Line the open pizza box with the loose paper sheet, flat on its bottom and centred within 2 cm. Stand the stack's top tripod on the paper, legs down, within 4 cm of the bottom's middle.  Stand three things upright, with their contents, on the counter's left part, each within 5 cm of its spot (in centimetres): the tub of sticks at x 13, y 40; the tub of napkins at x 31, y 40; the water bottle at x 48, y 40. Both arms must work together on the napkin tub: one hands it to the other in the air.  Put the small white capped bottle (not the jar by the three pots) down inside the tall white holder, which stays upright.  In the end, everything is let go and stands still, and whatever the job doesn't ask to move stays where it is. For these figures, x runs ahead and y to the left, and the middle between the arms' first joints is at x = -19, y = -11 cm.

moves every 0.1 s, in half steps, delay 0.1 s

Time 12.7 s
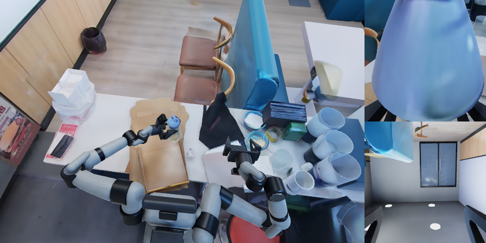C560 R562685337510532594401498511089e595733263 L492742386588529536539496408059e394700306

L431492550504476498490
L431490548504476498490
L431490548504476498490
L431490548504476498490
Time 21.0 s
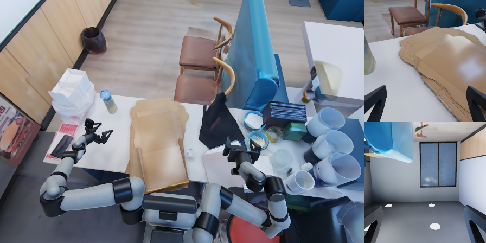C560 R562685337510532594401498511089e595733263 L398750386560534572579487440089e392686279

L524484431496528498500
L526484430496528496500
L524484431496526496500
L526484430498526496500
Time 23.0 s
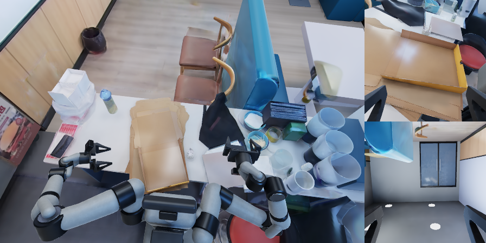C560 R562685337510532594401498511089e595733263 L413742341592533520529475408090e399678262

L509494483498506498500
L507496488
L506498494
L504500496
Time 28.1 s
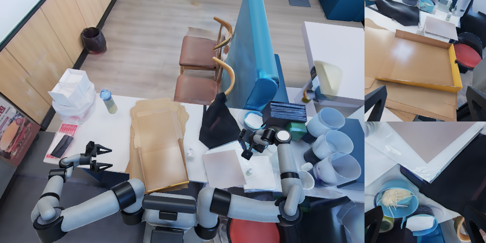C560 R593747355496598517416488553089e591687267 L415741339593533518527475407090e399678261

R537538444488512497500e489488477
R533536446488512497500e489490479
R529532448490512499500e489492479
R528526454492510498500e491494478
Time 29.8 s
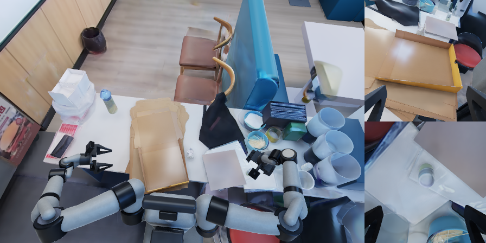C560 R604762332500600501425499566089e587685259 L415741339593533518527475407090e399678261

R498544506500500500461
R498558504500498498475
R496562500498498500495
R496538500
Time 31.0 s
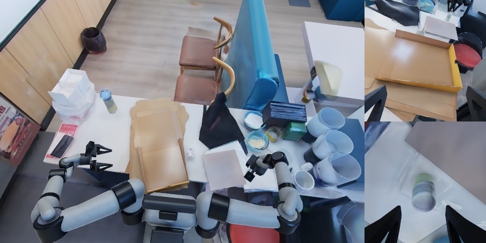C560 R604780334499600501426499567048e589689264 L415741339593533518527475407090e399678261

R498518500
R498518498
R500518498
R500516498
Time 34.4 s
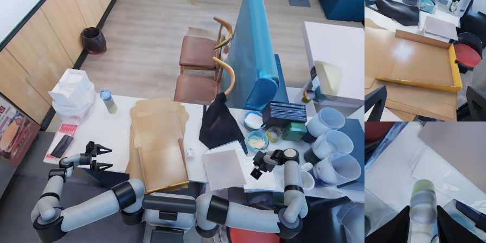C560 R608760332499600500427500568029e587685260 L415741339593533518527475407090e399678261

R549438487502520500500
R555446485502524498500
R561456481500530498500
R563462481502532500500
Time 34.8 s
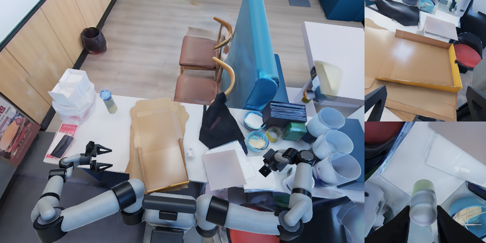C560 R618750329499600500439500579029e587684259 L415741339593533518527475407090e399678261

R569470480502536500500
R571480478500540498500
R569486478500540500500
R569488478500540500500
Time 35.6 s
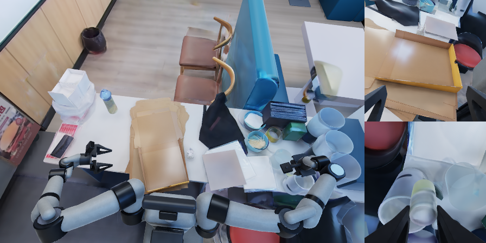C560 R646745320501600500490500599029e588685262 L415741339593533518527475407090e399678261

R557492485502534502500
R549494487500530502500
R540496492500524502500
R518496501500512502500
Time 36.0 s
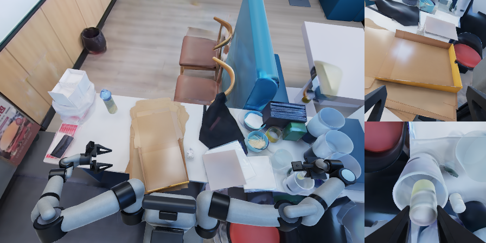C560 R657743317501600501512499599029e590687266 L415741339593533518527475407090e399678261

R514498499500510502500
R518494499502510500500
R520494495502512500500
R516496495500510502500
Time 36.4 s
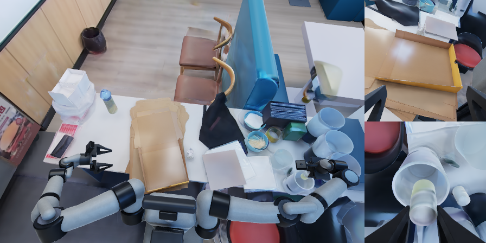C560 R661743316501600502518498598029e591688269 L415741339593533518527475407090e399678261

R514498495498508502500
R510498497498506502500
R510498497500506500500
R512498495500506500500
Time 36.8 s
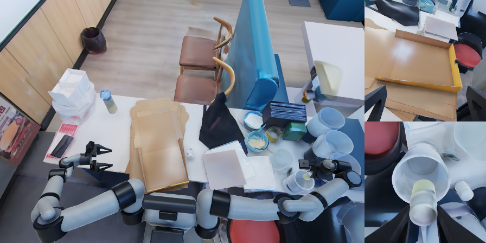C560 R663743316500600501523499597029e591689271 L415741339593533518527475407090e399678261

R512498493500506500500
R506498498
hold
hold
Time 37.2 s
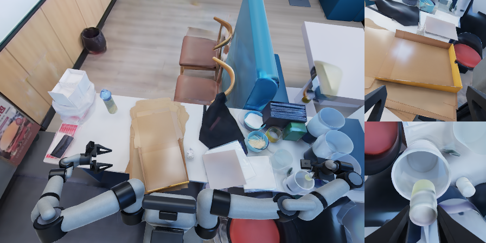C560 R665743315500600502526498597029e591690272 L415741339593533518527475407090e399678261

hold
R500498496
hold
hold
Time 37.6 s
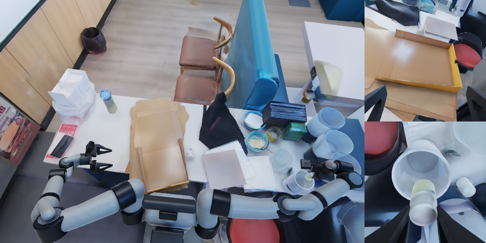C560 R665743315500600501526499597029e591690272 L415741339593533518527475407090e399678261

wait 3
R498512500
R496526498
R494550498
R496560498
R500568498
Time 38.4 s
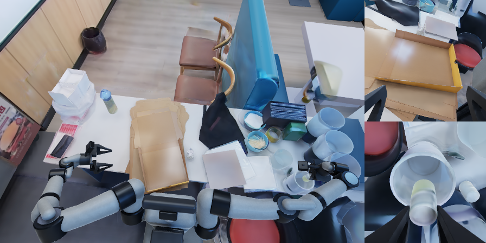C560 R664751314500600501525499597029e592691272 L415741339593533518527475407090e399678261

R500570500
R500568500
R498560498
R498548502
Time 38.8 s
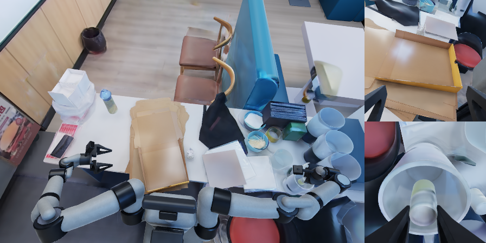C560 R664763314500600501526499596029e592694273 L415741339593533518527475407090e399678261

R498530502
R498526502
R500526502
R500530500
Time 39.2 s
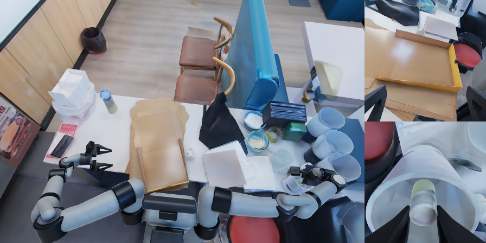C560 R664768314500600501526499597029e593696274 L415741339593533518527475407090e399678261

R498526502
R500520498
R502518498
R502518500
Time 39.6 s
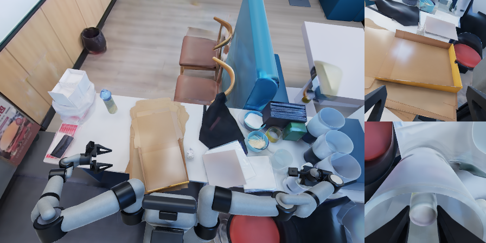C560 R664771315500600501525499597029e593697275 L415741339593533518527475407090e399678261

R500518500
R500514500
R502510498
R500508500
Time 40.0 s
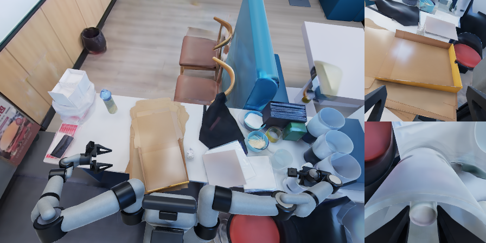C560 R664773314500600501526499597029e593698275 L415741339593533518527475407090e399678261

R500504500
hold
hold
hold
hold
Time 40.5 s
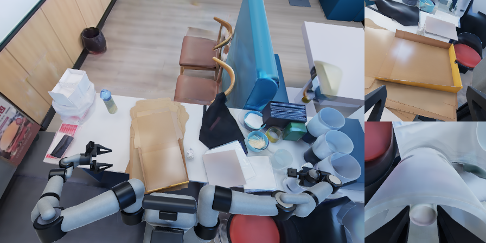C560 R664774314500600501526499597029e593698275 L415741339593533518527475407090e399678261

R500502502500500500514
hold
hold
R500500502500500500492
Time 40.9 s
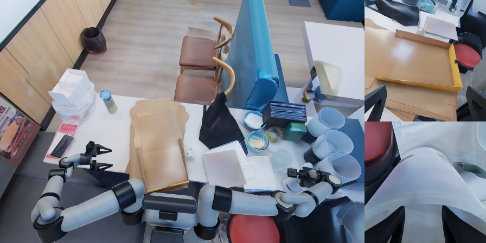C560 R664774314500600501526499597041e593698275 L415741339593533518527475407090e399678261

R500500500500500500491
R500500500500500500494
hold
hold
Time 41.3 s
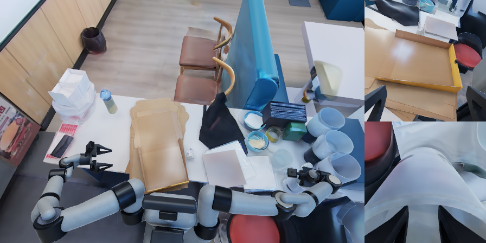C560 R664774314500600501526499597032e593698275 L415741339593533518527475407090e399678261

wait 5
R500486500500500500495
R500472500500500500495
R500448498
R500428502
R498416504504498500500
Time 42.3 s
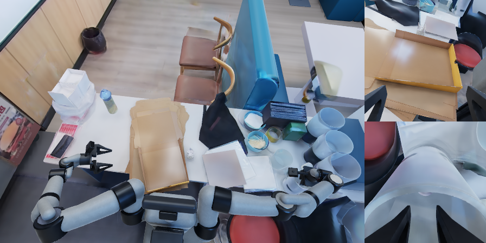C560 R664767314500600499526501597028e593695273 L415741339593533518527475407090e399678261

R492418504
R475434511504482498500
R459446520506468498500
R451472519504460496500
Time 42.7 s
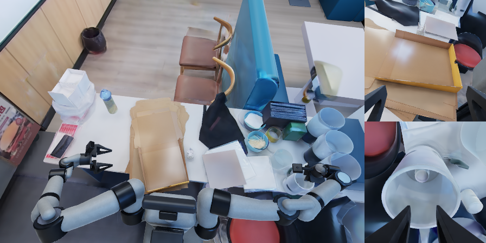C560 R659754317501600502515498599028e591690269 L415741339593533518527475407090e399678261

R453490513504462494500
R451500515504460496500
R451500515504460496500
R451504515504460496500
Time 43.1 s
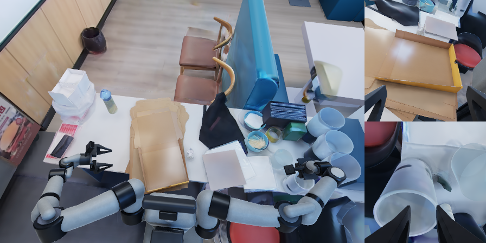C560 R650754321504600505487496599028e589687264 L415741339593533518527475407090e399678261

R449506515504460496500
R449508517504462496500
R449510517504462496500
R447512517504460498500
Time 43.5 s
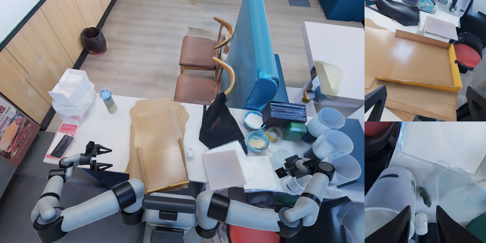C560 R640756325506599509460495592028e588686261 L415741339593533518527475407090e399678261

R447514515504460498500
R447516515504460496500
R447518513502460496500
R449518515502462498500
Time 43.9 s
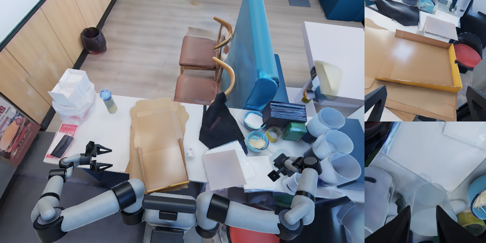C560 R629759330507599513436494576028e588685259 L415741339593533518527475407090e399678261

R449520515504462498500
R447524515502460498500
R447522515502460496500
R451522517504462496500
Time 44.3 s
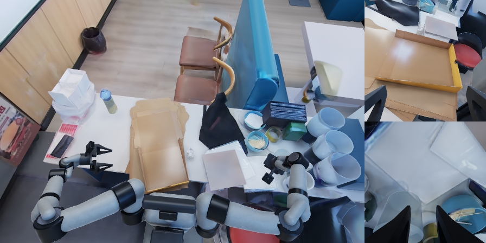C560 R620764333506598516417496555028e587685259 L415741339593533518527475407090e399678261

R447522519504462498500
R451522517504462496500
R447524517504462496500
R445526517502460498500
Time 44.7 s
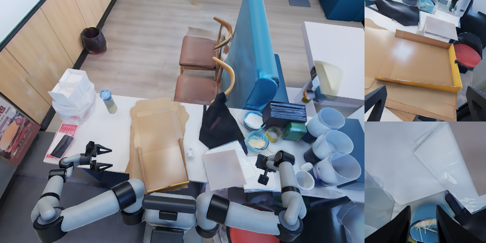C560 R610768337504598521405498531028e588686259 L415741339593533518527475407090e399678261

R447524519502460498500
R449524519502464498500
R453526513500470498500
R462520508500476498500
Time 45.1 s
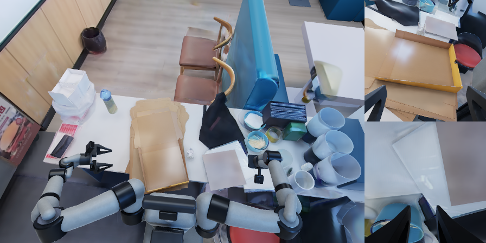C560 R601772341502597523400500506028e588686260 L415741339593533518527475407090e399678261

R478512503500486500500
R482510503500490502500
R482512503500488500500
R476514503500486500500
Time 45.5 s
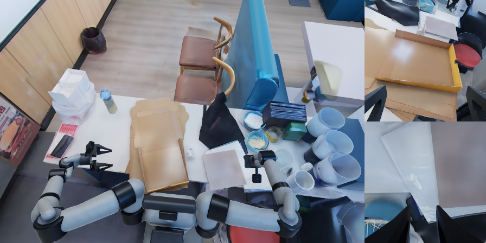C560 R598774343501597525400502496028e588687261 L415741339593533518527475407090e399678261

R480512501500490500500
R484510501500492500500
R484508501498492500500
R484510501498492502500
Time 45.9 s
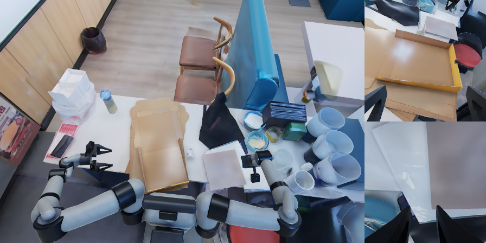C560 R595775344500597525401503490028e589688262 L415741339593533518527475407090e399678261

R484510499498492502500
R488508499500494500500
R490506497
R496504496
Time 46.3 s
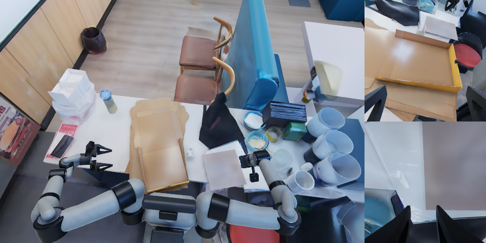C560 R593776344499597525401502486028e589688263 L415741339593533518527475407090e399678261

R500502496
R500502496
R500502496
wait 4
R500526500
R500548498
R502540496
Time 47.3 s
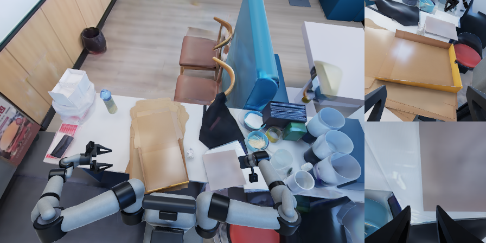C560 R591780344497597525401501485028e589689264 L415741339593533518527475407090e399678261

R508534500
R510532505
R508536504
R506526498
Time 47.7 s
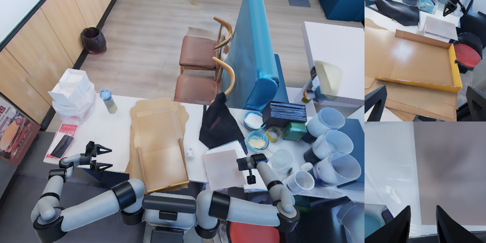C560 R591787343497597525401501485028e590691266 L415741339593533518527475407090e399678261

R508518502
R508518504
R506520502
R506518500
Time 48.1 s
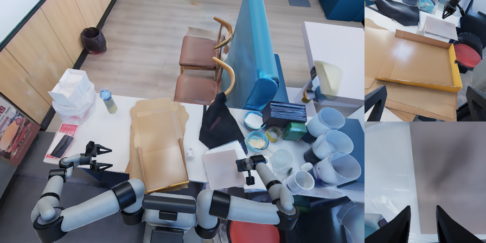C560 R591790343497597525401501485028e591692267 L415741339593533518527475407090e399678261

R508514504
R508514504
R508514502
R508514502
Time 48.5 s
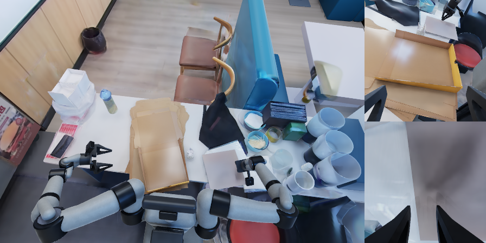C560 R591793343497597525401501485028e591693268 L415741339593533518527475407090e399678261

R508510502
R506504502
R506502502
R508500502
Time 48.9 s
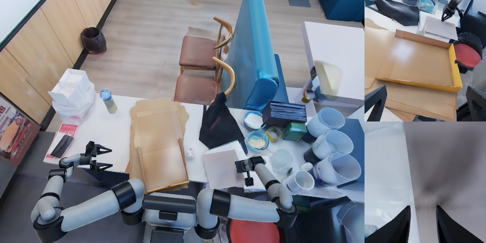C560 R592794343497597525401501485028e591694269 L415741339593533518527475407090e399678261

R506500504
R506500504
R506500502
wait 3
R502504502
R500506502
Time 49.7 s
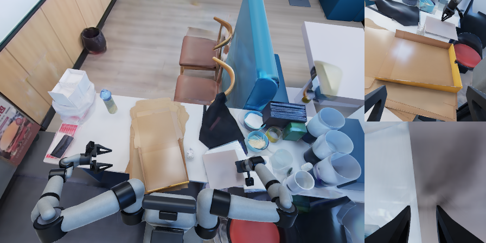C560 R592794344498597525401502486028e591694269 L415741339593533518527475407090e399678261

R500506500
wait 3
R498504498
R498506498
R498506498
R498506498
R498504498
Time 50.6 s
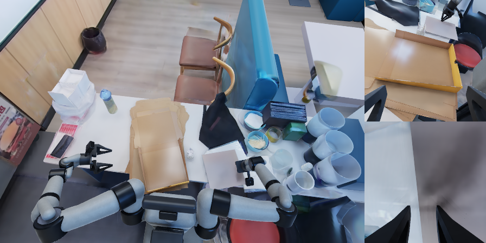C560 R593795344498597525401502486028e591694269 L415741339593533518527475407090e399678261

R498504498
R498504498
R498504498
R498504498
R498504498
R498504498498498500472
R498504498498498500472
R500504496498500500486
R494504494498500502492
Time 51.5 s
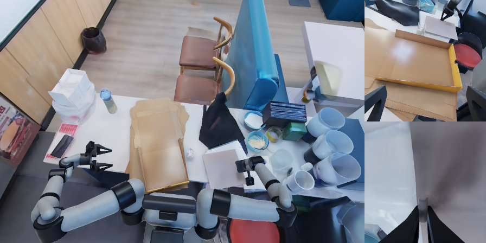C560 R593795344499597526401503485008e591694269 L415741339593533518527475407090e399678261

R496504494498500502492
R498504496498500502492
R498504496
R496504496
R498502496
R498502496
R498504496
R498502498
R498504496
R498504496
R494488496
R490474495
R488448497
R488428501
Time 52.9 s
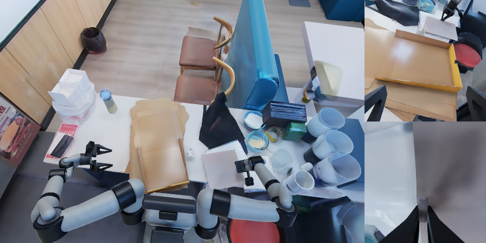C560 R591793342498597523401501484008e591693268 L415741339593533518527475407090e399678261

R488414507
R482412507
R478414507
R478416505
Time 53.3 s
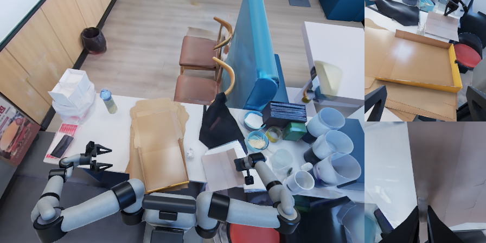C560 R586779341497597522401500484008e589688263 L415741339593533518527475407090e399678261

R476418505
R474418505
R472420504
R470422502
